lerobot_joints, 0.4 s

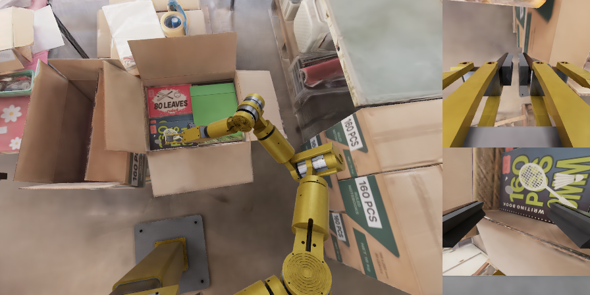R joints -40 47 58 -93 79 85 44, 487 -159 289, 15 60 -79, 9 -80 -59, 91. L joints 7 46 -49 -99 -92 122 -67, 417 406 375, 6 -21 -98, -4 -98 21, 8. Camera 228 -247 1139, 24 -11 -96, -15 -99 8
{"right_j1.pos": -40.0, "right_j2.pos": 46.5, "right_j3.pos": 58.1, "right_j4.pos": -93.0, "right_j5.pos": 79.1, "right_j6.pos": 84.5, "right_j7.pos": 44.1, "right_grip.pos": 100, "left_j1.pos": 7.3, "left_j2.pos": 45.7, "left_j3.pos": -48.6, "left_j4.pos": -99.2, "left_j5.pos": -92.3, "left_j6.pos": 122.5, "left_j7.pos": -67.3, "left_grip.pos": 9}

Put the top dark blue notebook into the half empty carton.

{"right_j1.pos": -35.1, "right_j2.pos": 47.5, "right_j3.pos": 56.4, "right_j4.pos": -93.5, "right_j5.pos": 77.5, "right_j6.pos": 90.2, "right_j7.pos": 47.6, "right_grip.pos": 100, "left_j1.pos": 6.8, "left_j2.pos": 46.2, "left_j3.pos": -48.3, "left_j4.pos": -98.8, "left_j5.pos": -92.3, "left_j6.pos": 122.7, "left_j7.pos": -67.5, "left_grip.pos": 9}
